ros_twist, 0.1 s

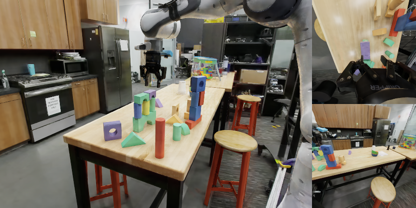R 656 -86 221, 0 2 -100, -99 -16 0, 67. Camera 88 582 399, 60 -74 -30, -77 -63 1

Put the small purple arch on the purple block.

twist: {linear: {x: 0.018, y: -0.004, z: -0.027}, angular: {x: 0.01, y: 0.00, z: 0.09}}
gripper: {position: 0.066}
